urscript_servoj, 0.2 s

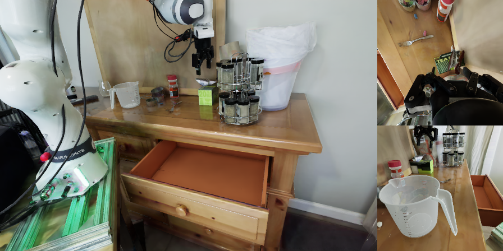R joints -3 13 26 -112 4 131 78, 572 264 165, 7 19 -98, 83 53 16, 84. Camera 217 -590 350, 25 85 -46, 94 -32 -10
servoj([-0.0481, 0.2332, 0.4577, -1.9612, 0.0656, 2.2833, 1.3618])
rq_move(8)

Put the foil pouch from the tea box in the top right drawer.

servoj([-0.0549, 0.2886, 0.4543, -1.9134, 0.1478, 2.2836, 1.4418])
